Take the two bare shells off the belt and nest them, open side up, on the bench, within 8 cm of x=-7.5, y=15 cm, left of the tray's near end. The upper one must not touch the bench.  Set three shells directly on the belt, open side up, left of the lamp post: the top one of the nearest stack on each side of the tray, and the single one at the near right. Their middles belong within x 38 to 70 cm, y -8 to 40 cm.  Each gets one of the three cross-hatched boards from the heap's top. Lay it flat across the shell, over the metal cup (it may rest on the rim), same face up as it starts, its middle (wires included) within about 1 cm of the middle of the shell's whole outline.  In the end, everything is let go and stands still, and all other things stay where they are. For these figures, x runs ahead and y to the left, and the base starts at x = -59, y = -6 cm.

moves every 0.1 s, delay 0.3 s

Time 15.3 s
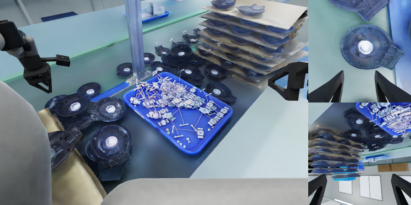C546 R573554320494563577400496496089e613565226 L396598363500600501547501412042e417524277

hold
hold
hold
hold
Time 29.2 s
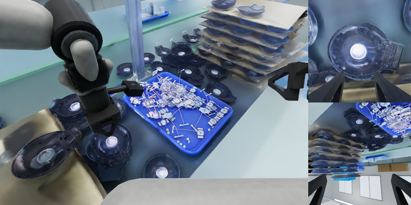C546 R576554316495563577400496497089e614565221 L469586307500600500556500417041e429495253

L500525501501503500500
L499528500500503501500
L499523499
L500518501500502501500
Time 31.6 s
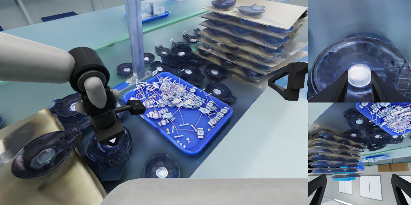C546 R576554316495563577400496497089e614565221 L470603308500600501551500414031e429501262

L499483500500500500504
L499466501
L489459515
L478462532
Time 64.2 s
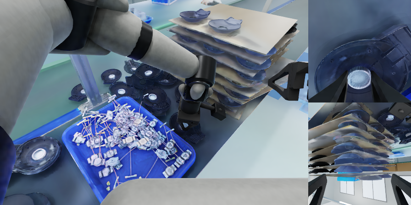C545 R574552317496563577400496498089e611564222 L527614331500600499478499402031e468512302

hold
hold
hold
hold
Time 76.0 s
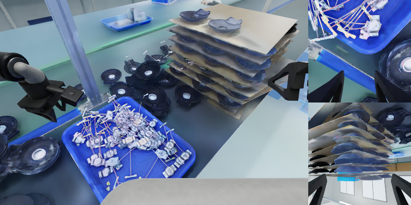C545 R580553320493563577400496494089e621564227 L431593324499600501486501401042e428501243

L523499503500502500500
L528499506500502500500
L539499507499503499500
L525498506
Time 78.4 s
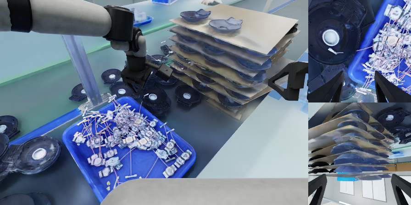C545 R574552317496563577400496498089e612564222 L486589352500600501464501407042e437504285

L512502507499502501500
L510502505
L508501505
L508501505
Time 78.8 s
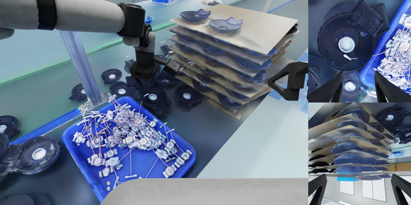C545 R574552317496563577400496498089e612564222 L493589357500600501463501407042e441506289

L506501503
L505501502
L504501502
L504501503499501500500
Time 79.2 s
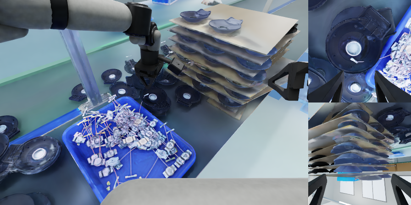C545 R574552317496563577400496498089e612564222 L496589360500600501462501408042e444507292

L504501502
L504501502
L503501500
hold
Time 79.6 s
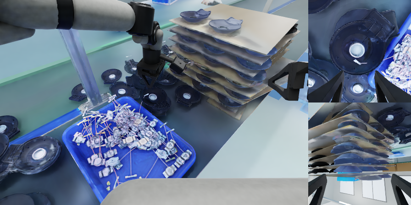C545 R574552317496563577400496498089e612564222 L497589361500600501462501408042e445507293

hold
hold
L501514499499497500500
L502526500499494500500
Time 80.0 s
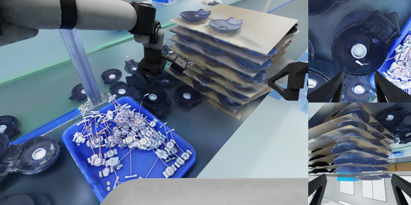C545 R574552317496563577400496498089e612564222 L498589361500600501461501408042e446508294

L502521499499495500500
L501519499500495500500
L500519501501494500500
L501520499500495500500
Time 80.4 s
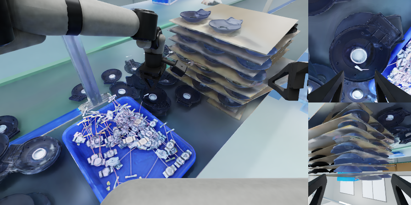C545 R574552317496563577400496498089e612564222 L499594361500600499465499406042e446510295

L501519497
L500514500
L499511500
L499510500
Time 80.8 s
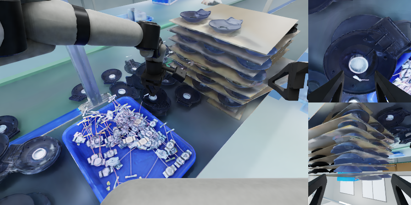C545 R574552317496563577400496498089e612564222 L499600361500600500470500404042e447514297

L499509500
L499508501
L498508501
L498507501
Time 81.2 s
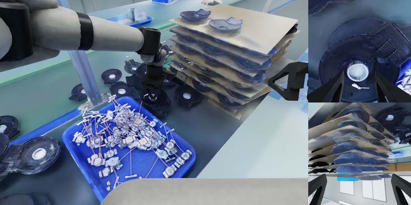C545 R574552317496563577400496498089e612564222 L500604361501600499471499404042e448516299

L498506500
L499505501
L499505501
L499504501501499501475
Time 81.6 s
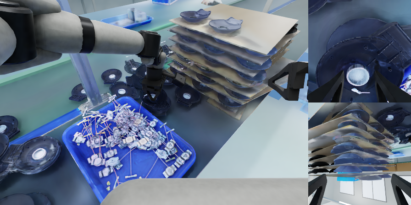C545 R574552317496563577400496498089e612564222 L500606361501600499471499404042e448517299

L498503500501499501475
L498502500501499500487
L498502501501500500489
L499502500500500500489
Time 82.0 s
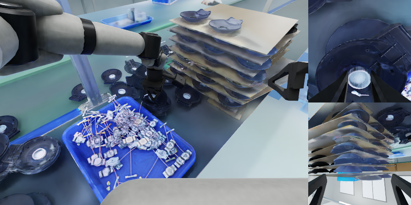C545 R574552317496563577400496498089e612564222 L500607361500600499471499404030e448518299

L499502500500500500489
L499501499
hold
hold
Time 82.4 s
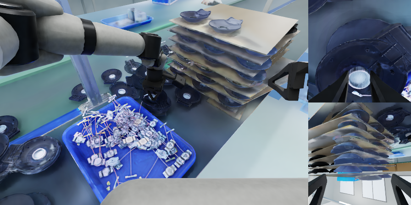C545 R574552317496563577400496498089e612564222 L500607361500600500471500404029e448517299

hold
L500489499
L499476499
L499470498
L499470498
L501481499
L501490501
L501494500
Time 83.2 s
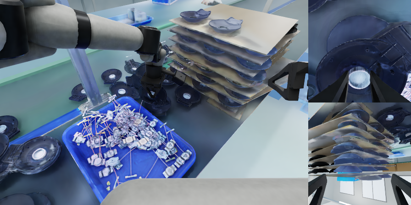C545 R574552317496563577400496498089e612564222 L499600360500600500471500404029e447514297

L501495500
L501495500
L501495501
L501497501
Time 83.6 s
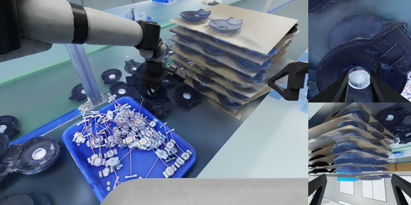C545 R574552317496563577400496498089e612564222 L499599360500600500471500404029e447512296

hold
hold
hold
L492490491500499500504
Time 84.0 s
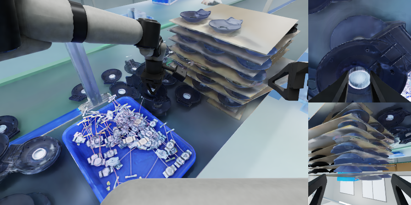C545 R574552317496563577400496498089e612564222 L499598360500600500471500404029e446511296

L484480482
L473483479
L466495479500497501500
L466502478500496501500
L480502488
L481499490
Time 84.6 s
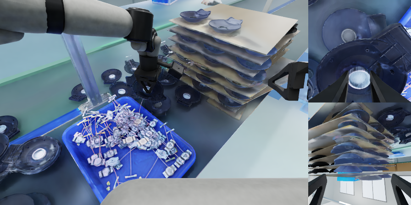C545 R580553320493563577400496494089e621564227 L496592352500600499476499403029e448506288

L475500485501499500500
L467500480501497500500
L479500489
L481500489
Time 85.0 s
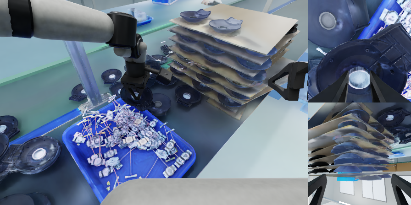C545 R574552317496563577400496498089e612564222 L484592346499600499476499403029e435504283

L476501486501500499500
L467501482501498500500
L478500492
L480499492502499500500
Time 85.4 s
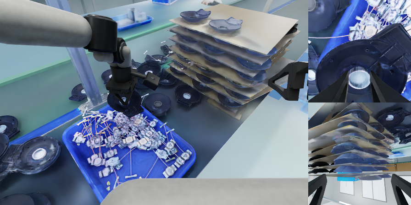C545 R574552317496563577400496498089e612564222 L474592339500600499478499402029e430501274

L474501489501499500500
L464501486501497500500
L477500492
L478499494501498500500
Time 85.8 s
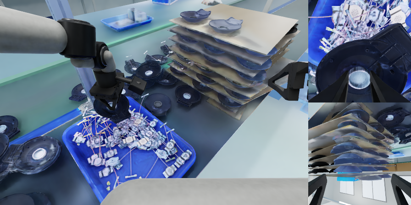C545 R574552317496563577400496498089e612564222 L463592334500600499481499402029e425500265

L473501491500498500500
L463502488500496500500
L475501493500497500500
L476500495500497500500
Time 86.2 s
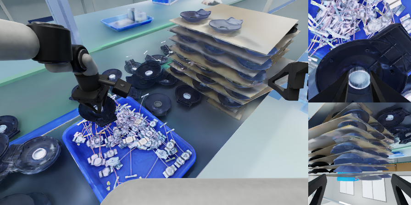C545 R574552317496563577400496498089e612564222 L452591331500600500485500401029e422500257

L471501494500498500500
L461502492500496501500
L474502494500497501500
L477502498500498500500e495505492
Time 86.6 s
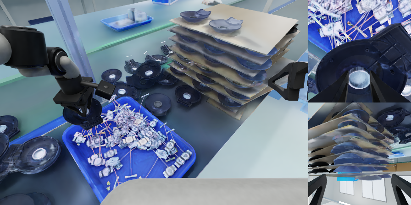C545 R574552317496563577400496498089e612564222 L443591329500600500489500401029e420500251

L471502501500498500500
L461505500499495500500
L461506502499495500500
L465506508499496500500
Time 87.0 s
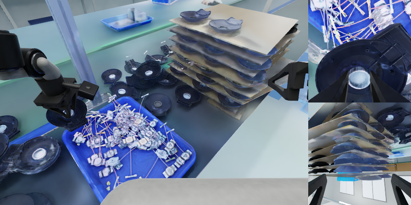C545 R574552317496563577400496498089e612564222 L432591328500600501494501400029e419501246

L466505512500496500500
L469508514499496500500
L473509517499497499500
L475509520499497499500
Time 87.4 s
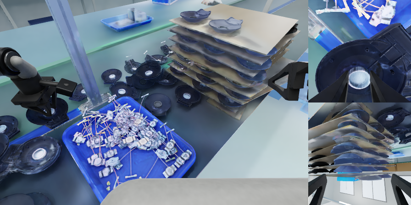C545 R580553320493563577400496494089e621564227 L421592328499600501506501400029e427503246

L486508510
L488509511499499500500
L482509519499499499500
L475509525499497499500
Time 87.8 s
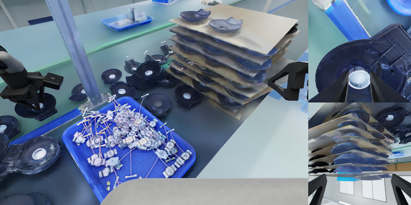C545 R580553320493563577400496494089e621564227 L409594335499600501513501401029e426506254

L488509512
L490513512499499500500
L483513519499498500500
L477515522499497500500
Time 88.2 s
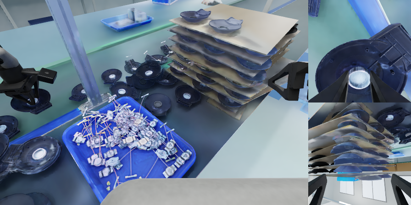C545 R574552317496563577400496498089e612564222 L394595345499600501514501401029e418510265

L487527512
L497534505
L501533502
L500521503
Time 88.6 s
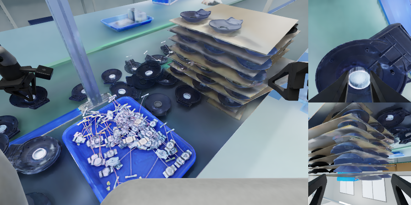C545 R574552317496563577400496498089e612564222 L387598352499600502519502402029e419515272

L499515502
L500514502
L501515501
L501512500
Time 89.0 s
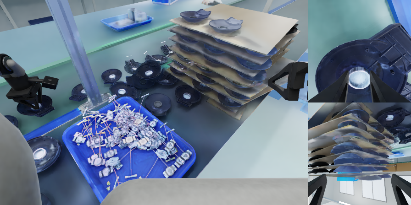C545 R574552317496563577400496498089e612564222 L386609353499600499518499402029e419521277

L501509502
L500508502
L501509501
L501508501
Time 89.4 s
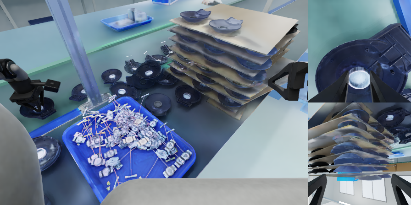C545 R574552317496563577400496498089e612564222 L386612353499600499518499402029e420523278

L500507502
L500507502
L500507501
L501506501
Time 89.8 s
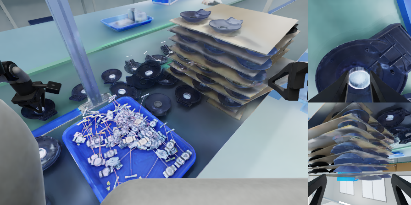C545 R574552317496563577400496498089e612564222 L386615353499600499518499402029e420524279

L501504501501501500514
L501503501501501500514
L501502501501501500510
L500502501
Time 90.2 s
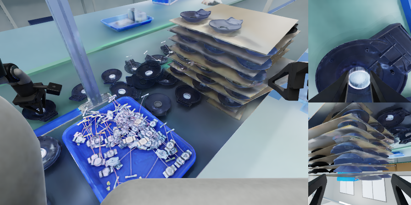C545 R574552317496563577400496498089e612564222 L386616353499600499518499402031e420525279

L500502501
L501503500
hold
hold
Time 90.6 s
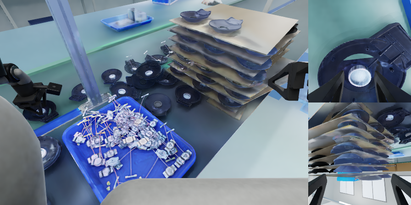C545 R574552317496563577400496498089e612564222 L386616353500600500518500402042e420525279

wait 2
L501483500
L500466500
L506452495500502500500
L509450487500504500500
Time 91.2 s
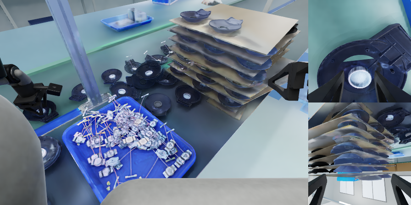C545 R574552317496563577400496498089e612564222 L387616353500600500517500401042e419523278

L517467478499509500500
L520480475500512500500
L518489477500511500500
L518491478500511501500
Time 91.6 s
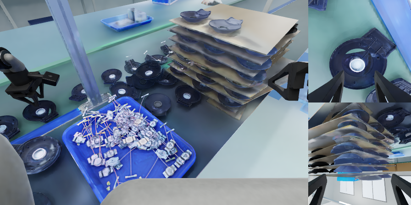C545 R580553320493563577400496494089e621564227 L397602348500600501513501401042e427516270

L522490478501512501500
L523491478501512500500
L522491478501512500500
L523492478501512500500
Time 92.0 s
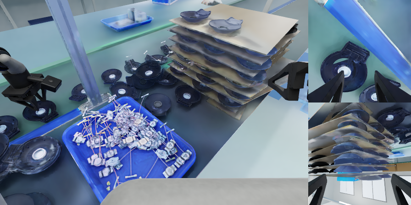C545 R580553320493563577400496494089e621564227 L408598338500600499493499400042e426509258

L523493481500512500500
L524493483500512500511
L528494482500512500511
L527495483500511500506
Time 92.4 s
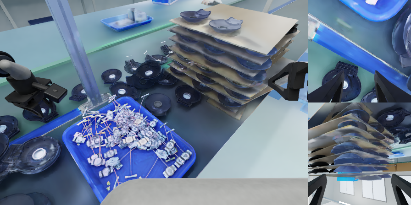C545 R580553320493563577400496494089e621564227 L418596330500600499475499403042e426505250

L527495486501509501500
L530496488501508501500
L534497488500508500500
L518497493500504500500
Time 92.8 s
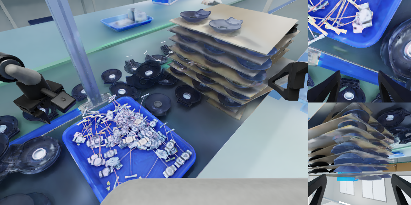C545 R580553320493563577400496494089e621564227 L430594324500600499459499409052e426504244

L518498494500504501500
L525500494500505501500
L536500492500508500500
L522499496500505501500
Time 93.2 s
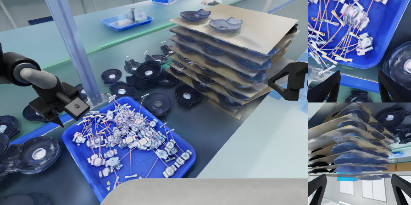C545 R580553320493563577400496494089e621564227 L441593321500600500451500413052e427503242

L521500496500505501500
L526500496500505501500
L537501494499508501500
L523500497500505501500
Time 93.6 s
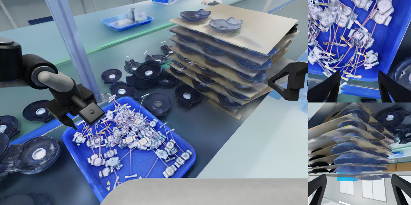C545 R574552317496563577400496498089e612564222 L445593320500600500441500420052e418502244

L522500496500505501500e498503507
L527501496500505501500e499503510
L535502493499507500500
L521502495499505501500
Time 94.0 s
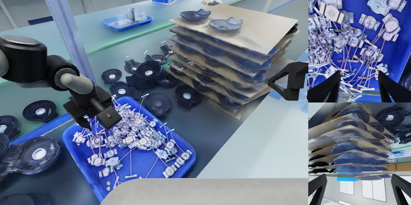C545 R580553320493563577400496494089e621564227 L464593318500600501435501424052e428502246

L522501496499505501500
L528501496499505501500
L537502493499508501500
L524500495499505501500
